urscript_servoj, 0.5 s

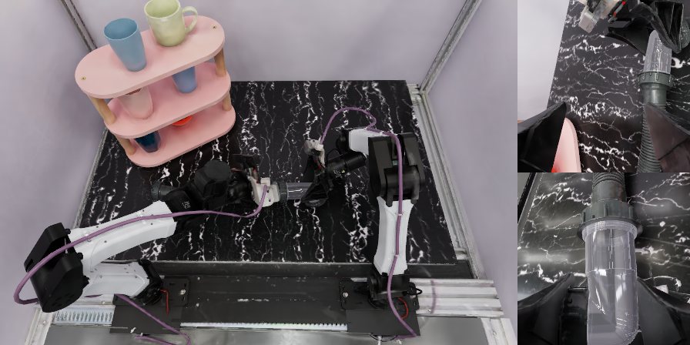R joints 8 127 80 -68 -70 -93, 297 -116 37, -27 91 -31, 91 14 -39, 63. L joints -51 70 43 8 4 47, 262 4 203, 54 -77 -33, -71 -21 -67, 86. Camera -167 -16 953, 50 3 -87, 2 -100 -3
servoj([0.1358, 2.2211, 1.3878, -1.1880, -1.2249, -1.6192]) # right
rq_move(70) # right
servoj([-0.8946, 1.2299, 0.7509, 0.1326, 0.0622, 0.8129]) # left
rq_move(3) # left

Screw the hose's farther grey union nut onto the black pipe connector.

servoj([0.1362, 2.2081, 1.3870, -1.1880, -1.2320, -1.6127]) # right
rq_move(187) # right
servoj([-0.8934, 1.2380, 0.7458, 0.1422, 0.0610, 0.8161]) # left
